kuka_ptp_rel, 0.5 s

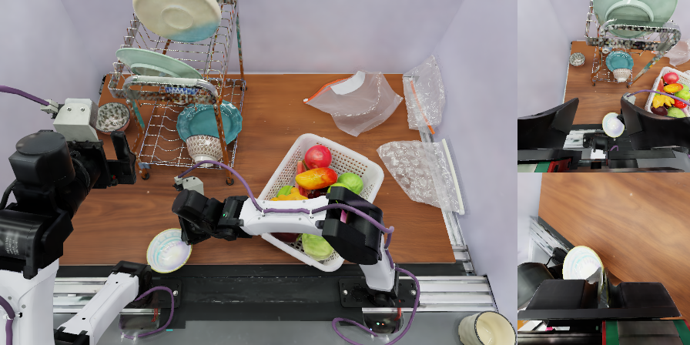R joints 74 116 83 -17 6 45, 134 195 81, 27 60 -75, 51 -75 -41, 7. L joints -10 46 88 -68 -8 -3, 185 295 388, 91 0 -42, -1 -100 -1, 86. Camera -171 13 954, 49 -1 -87, 0 -100 1

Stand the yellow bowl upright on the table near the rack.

R: PTP_REL {A1 -0.21, A2 3.36, A3 -1.75, A4 5.25, A5 -0.45, A6 -0.11}
R: GRIP(0.0)
